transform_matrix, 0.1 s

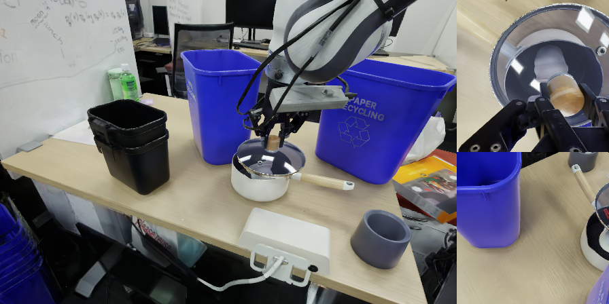R 587 125 167, 13 -7 -99, 45 89 0, 37. Camera 265 527 459, 65 -54 -54, -62 -78 3
matrix: -0.883 0.451 0.131 0.587 0.445 0.893 -0.071 0.125 -0.149 -0.004 -0.989 0.167; gripper: 0.037

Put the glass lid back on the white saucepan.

matrix: -0.885 0.447 0.128 0.627 0.442 0.894 -0.067 0.108 -0.144 -0.003 -0.990 0.161; gripper: 0.022
